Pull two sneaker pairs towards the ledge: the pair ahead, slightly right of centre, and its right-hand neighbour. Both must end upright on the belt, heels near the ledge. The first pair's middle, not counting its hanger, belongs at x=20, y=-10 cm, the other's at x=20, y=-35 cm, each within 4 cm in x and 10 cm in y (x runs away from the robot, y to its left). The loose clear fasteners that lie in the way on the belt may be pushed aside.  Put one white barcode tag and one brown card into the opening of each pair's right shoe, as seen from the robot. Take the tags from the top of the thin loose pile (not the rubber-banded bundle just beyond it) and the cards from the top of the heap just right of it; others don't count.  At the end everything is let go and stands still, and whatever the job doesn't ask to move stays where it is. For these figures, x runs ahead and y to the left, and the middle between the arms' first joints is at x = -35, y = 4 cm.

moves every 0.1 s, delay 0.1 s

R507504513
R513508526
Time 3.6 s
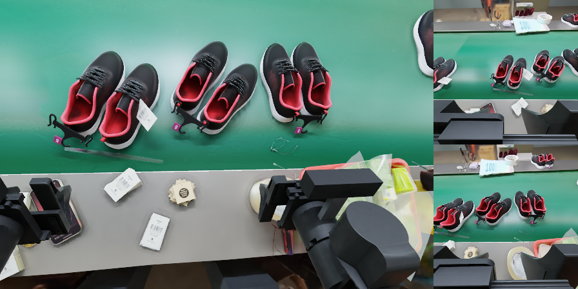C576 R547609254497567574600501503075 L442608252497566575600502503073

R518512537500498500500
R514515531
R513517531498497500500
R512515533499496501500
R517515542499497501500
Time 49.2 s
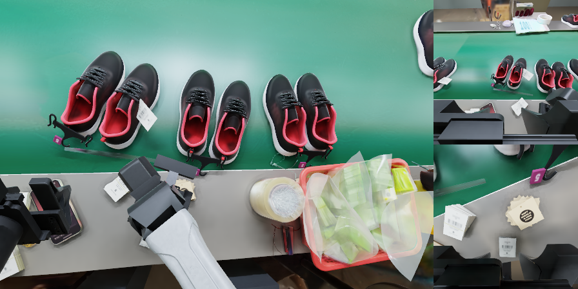C576 R484654231492599493595505469065 L442607252497566575600502503073

R501515496496501497500
R502518496495501497500
R502517496495500497500
R502516496496500497500
R501515496496500497500
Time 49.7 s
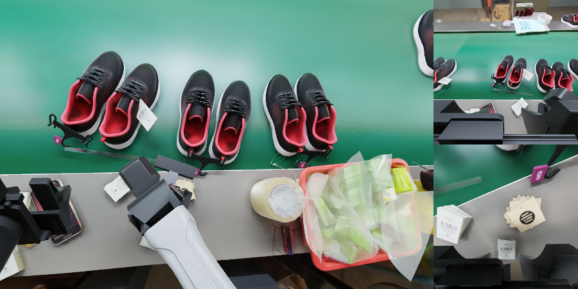C576 R484656230494599491595503469064 L442607252497566575600502503073

R502516496496501497500
R501515496496501497500
R501513496496500498500
R501511497497500498500
R501510497497500498500
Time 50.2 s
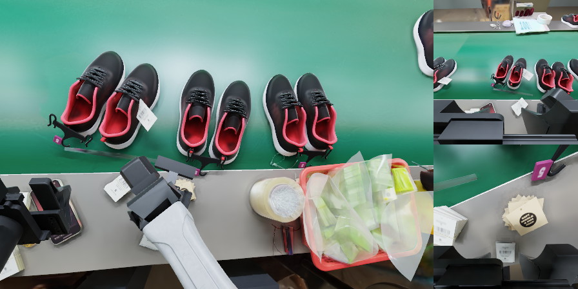C576 R484659230496599489595500469064 L442607252497566575600502503073

R501510497497501498500
R501510497497501498500
R501509497497500498500
R501509497497500498500
R501509497497500498500
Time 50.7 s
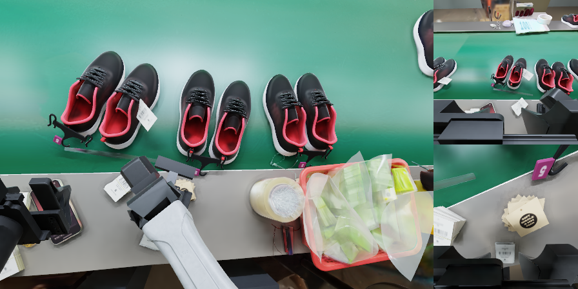C576 R484659230496599488595500469064 L442607252497566575600502503073

R500508497
R500506498
R499503499
hold
R498499501
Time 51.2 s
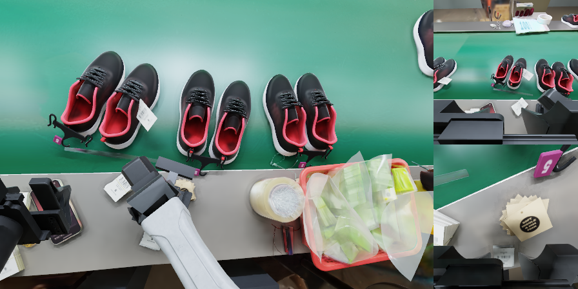C576 R485662229498599485595497469064 L442607252497566575600502503073

R498499501
R498499501
R498499501
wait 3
R500500500500500500485
R500500500500500500484
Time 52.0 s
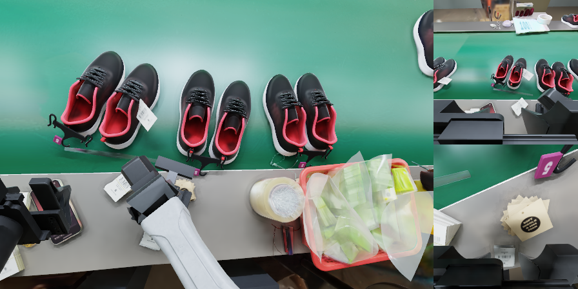C576 R485662229498599486595497469059 L442607252497566575600502503073

R500500500500500500490
hold
R500500500500500500493
hold
hold
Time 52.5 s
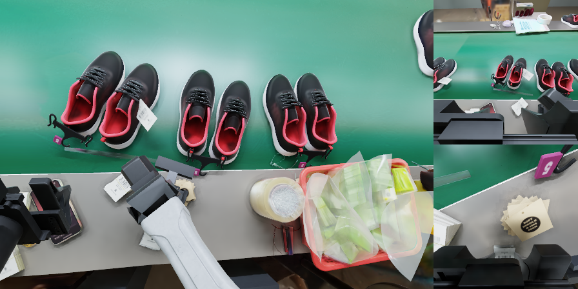C576 R485662229498599486595497469044 L442607252497566575600502503073

hold
R500500500500500500507
hold
R497484503505500504500
R495467506509500507500
R494458507511500509500
R495450507513501510500
R497450507513500510500
R499455506512500508500
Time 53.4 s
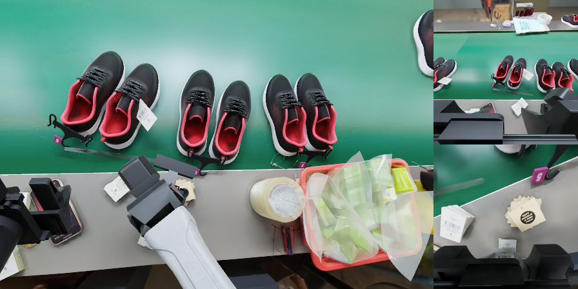C576 R484655231493599492595504469043 L442607252497566575600502503073

R508461510512500502500
R516464516512500496500
R526465524514500491500
R535466529515501487500
R533473521512500488500
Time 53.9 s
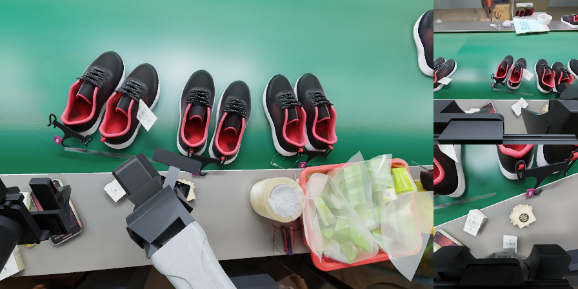C576 R485643237492599507595509470043 L442607252497566575600502503073

R535477522512500488500
R537480524512499488500
R534481523512499490500
R534483529514499492500
R534484532515498494500
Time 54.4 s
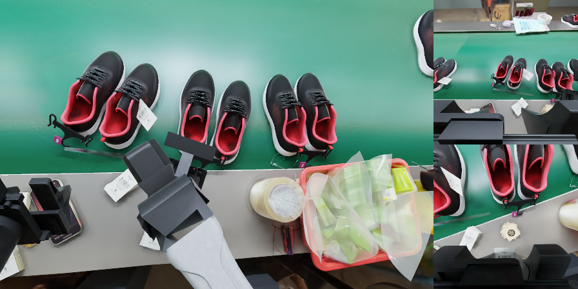C576 R496638247506598519595500469043 L442607252497566575600502503073

R532484535516497496500
R531483540519497497500
R531484541520496498500
R530486540520496498500
R530486541520495498500
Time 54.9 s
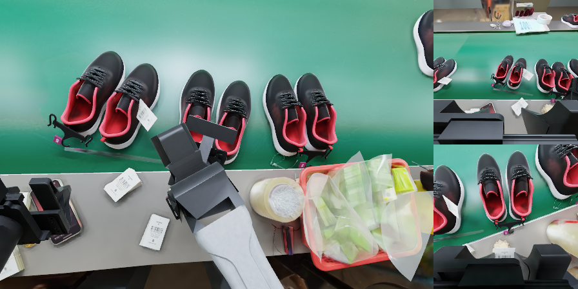C576 R507637259512594533595498470043 L442607252497566575600502503073

R529486543520495498500
R528485543520495498500
R528484543521495498500
R528483543521495498500
R527482540521495498500
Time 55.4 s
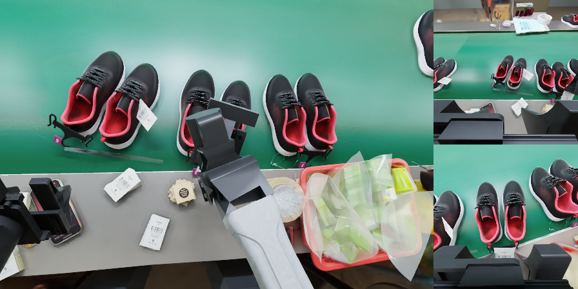C576 R518638274513587548596500474043 L442607252497566575600502503073

R520480531518496498500
R516480527516496498500
R513480523515497499500
R514482521514497499500
R515485517512498499500
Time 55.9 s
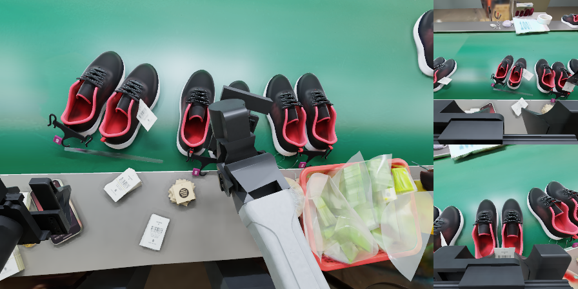C576 R525637284513579560597502477043 L442607252497566575600502503073

R513484514510498499500
R510484512509498500500
R508485510509498500500
R508487509508498500500
R507488508508498500500
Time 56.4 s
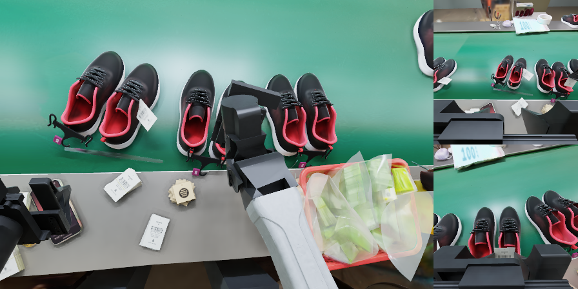C576 R528636289513575565598502478043 L442607252497566575600502503073

R507489507507498500500
R505490504506498501500
R504491502505498501500
R502492500504498501500
R501492499503498501500
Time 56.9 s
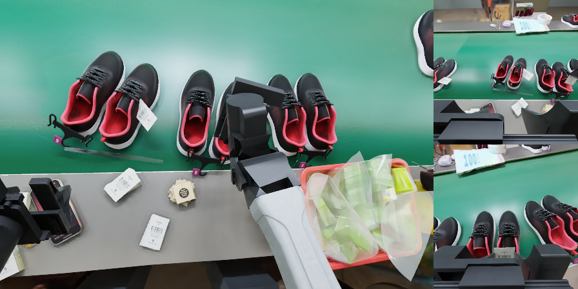C576 R530636292514572569598502479043 L442607252497566575600502503073

R501492499503498501500
R501491499503498501500
R501491499503499501500
R501490500503499501500
R500491501503500501500
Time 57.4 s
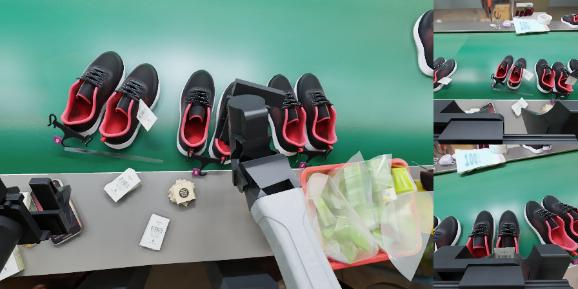C576 R531635291513571569598502480043 L442607252497566575600502503073

R500495501
hold
R500503498
R500504498
R500503499
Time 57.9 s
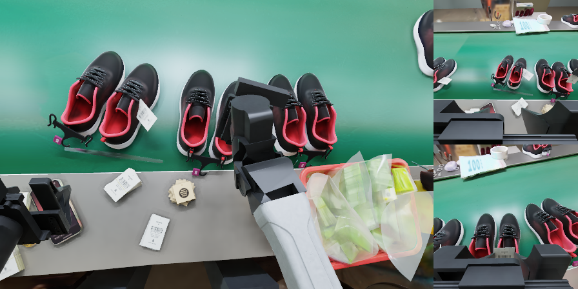C576 R531633292512569571598504480043 L442607252497566575600502503073

R500502499
R500502499
R500502499
R500502499
R500502499
R500502499
R500502499
R500502499
R500502499
R500502499
R500502499
R503509502497500499500
R505516505496500499500
R505526505494500499500
R504533505492500498500
R502529504493499499500
R500525503494499499500
R500519503495499499500
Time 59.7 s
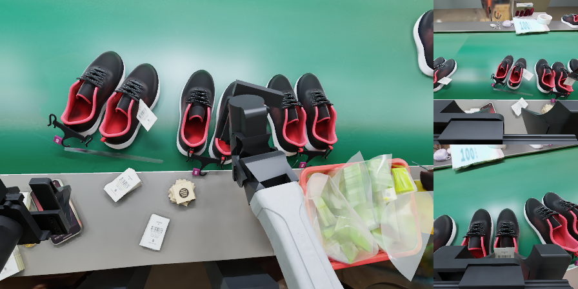C576 R532641292514573567598501479043 L442607252497566575600502503073

R500518504495499499500
R500517504496499499500
R500512503497499499500
R499512500497499500500
R499513498497499500500
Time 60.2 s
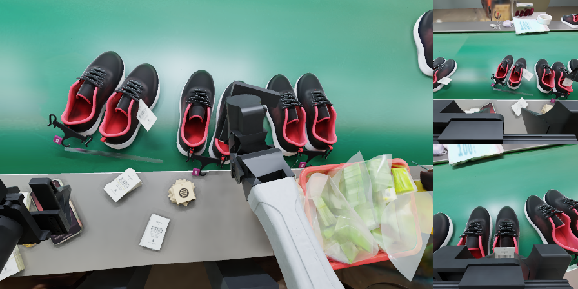C576 R532643292514574565598500479043 L442607252497566575600502503073

R498515495497499499500
R498517493497499499500
R498518491497499499500
R499516490496499499500
R499515488495499499500
R499514487494499499500
R499514487494499499500
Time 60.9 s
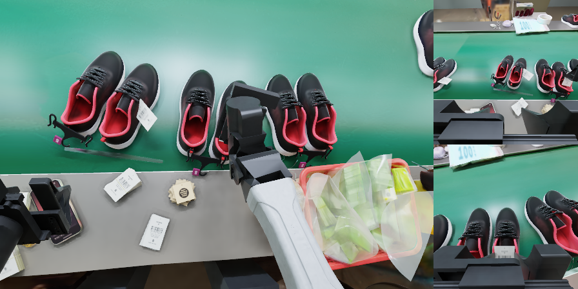C576 R532644293514573567598501478043 L442607252497566575600502503073

R499513487494499499500
R499513487493499499500
R499513487493499499500
R499513487493499499500
R499513487493499499500
R501500493493499499500
R502487499494499499500
R504484499494499499500
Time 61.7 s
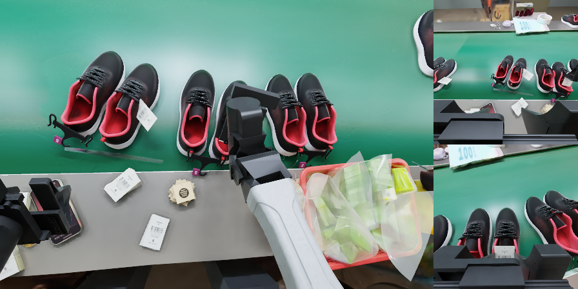C576 R532644293515573567598500478043 L442607252497566575600502503073

R504485503497499499500
R502489509506499499500
R499490513514499499500
R499492514519499498500
R500490513522499498500
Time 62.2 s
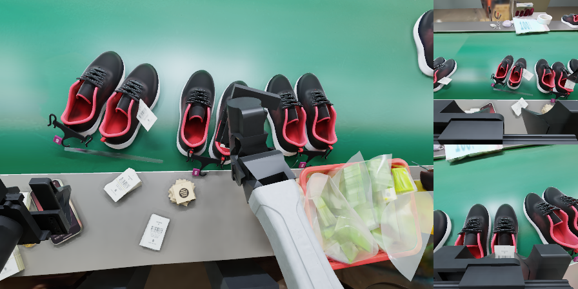C576 R533644290514575565598500479043 L442607252497566575600502503073

R500489513517500497500
R499488512512500497500
R499488512508500498500
R499487511507500498500
R499487511507500499500
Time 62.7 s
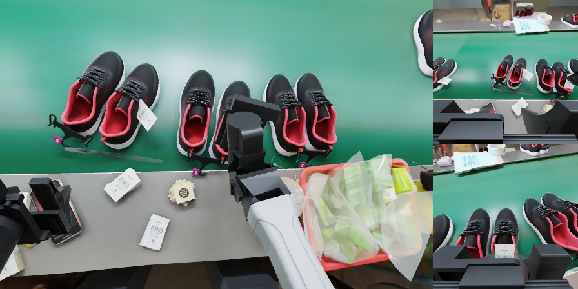C576 R533644290515567573598501479043 L442607252497566575600502503073

R499487511506500499500
R499487511506500499500
R499487511506500500500
R499488511506500500500
R499488510506500501500
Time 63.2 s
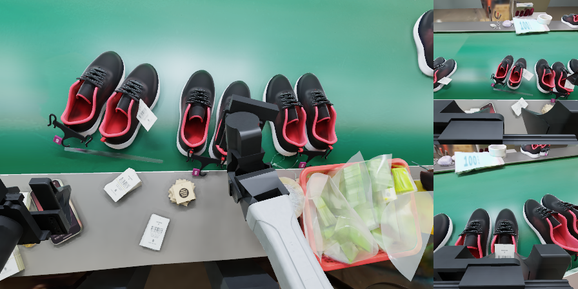C576 R533644291516566574598499480043 L442607252497566575600502503073

R500490509505501501500
R500492506503501501500
R500494504
R500495503
R500495503
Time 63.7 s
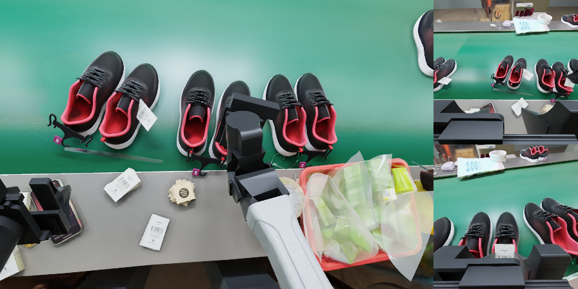C576 R533643292516563576598500480043 L442607252497566575600502503073

R500496502
R500497501
hold
hold
hold
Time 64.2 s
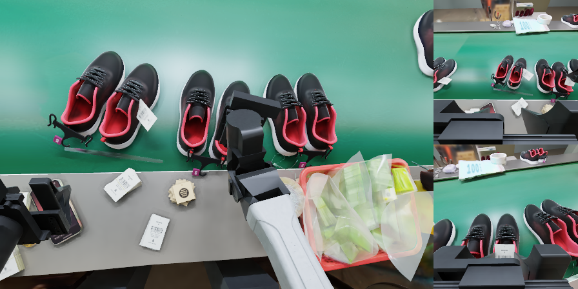C576 R532641293516562577598501480043 L442607252497566575600502503073

R501501499
R501502499
R501502499
R501502498
R501502498
R501501499503500499500
R501499499507500499500
R502499499511500498500
R502498498513500497500
R500494501515499497500
R498490503517499497500
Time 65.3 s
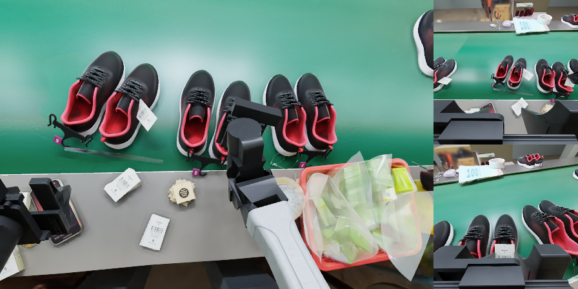C576 R534643292518557580598501478043 L442607252497566575600502503073

R498488504514498497500
R498489504510498498500
R498490503507498498500
R498493500504499498500
R499497498503499498500
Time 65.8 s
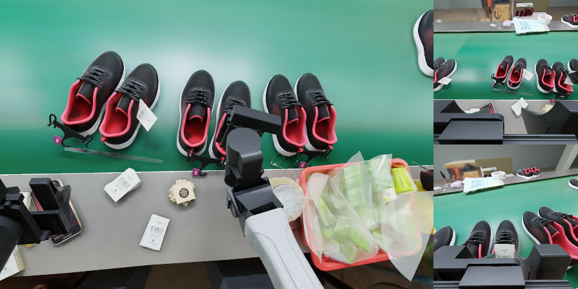C576 R534641294518548586598502478043 L442607252497566575600502503073

R499499497502498498500
R498499497
R499500498
hold
hold
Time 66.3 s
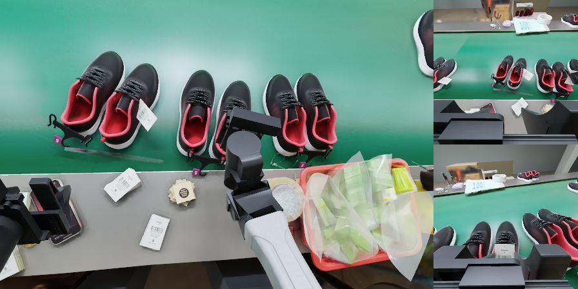C576 R534640294518545587598501479043 L442607252497566575600502503073

hold
R499502499
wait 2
R499508499498500500500
R499514499496500500500
R499514499496500500500
R499519499495500499500
R499523499494500499500
R499524499494500499500
R499525498494500499500
R499525497494500499500
R499526494494500499500
R498527492494500499500
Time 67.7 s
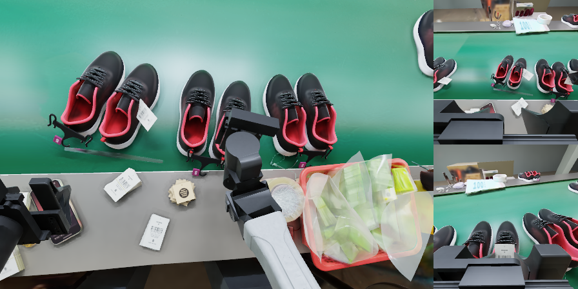C576 R533640293517545587598501480043 L442607252497566575600502503073

R499526491495501499500
R499523492496501499500
R500518496497501500500
R500517496497501500500
R500517496496501500500
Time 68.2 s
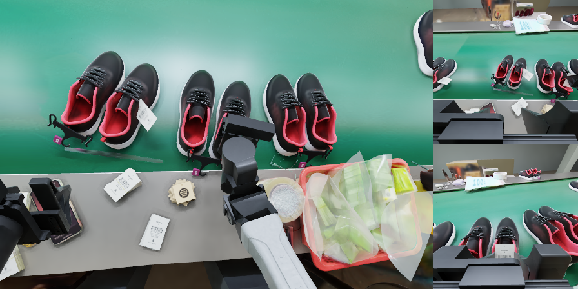C576 R532644291517546587598500480043 L442607252497566575600502503073

R500516496496501500500
R500516496495501500500
R500517496495501500500
R500516496495501500500
R500516496495501500500
R500516496495501499500
R500515496495500499500
